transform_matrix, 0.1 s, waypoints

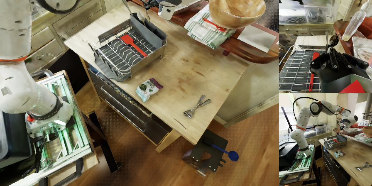R 649 263 273, -17 81 -57, 97 23 4, 8. Camera 242 -420 777, 22 40 -89, 88 -47 0
matrix: -0.159 0.973 -0.166 0.649 0.548 0.226 0.805 0.263 0.821 0.037 -0.570 0.273; gripper: 0.008

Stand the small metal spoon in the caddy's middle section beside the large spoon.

matrix: -0.130 0.973 -0.188 0.656 0.547 0.229 0.805 0.260 0.827 0.001 -0.563 0.269; gripper: 0.000
